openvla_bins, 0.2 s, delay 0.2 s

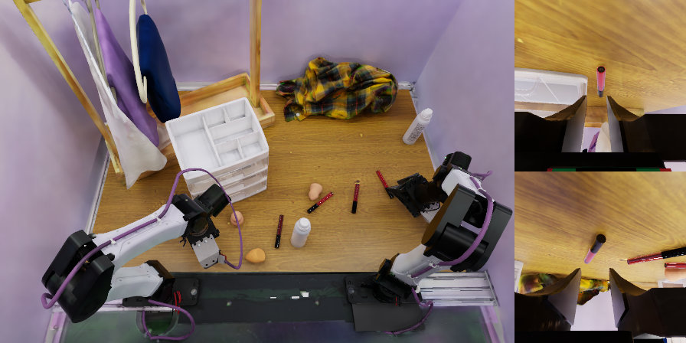R 433 52 1014, -17 20 96, -82 50 -26, 39. L -184 138 962, -10 27 96, -87 45 -22, 28. Camera 958, 0 -50 -87

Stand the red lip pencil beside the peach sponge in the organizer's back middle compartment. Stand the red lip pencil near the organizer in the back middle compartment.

128 128 128 128 128 128 115 128 128 128 128 128 128 84
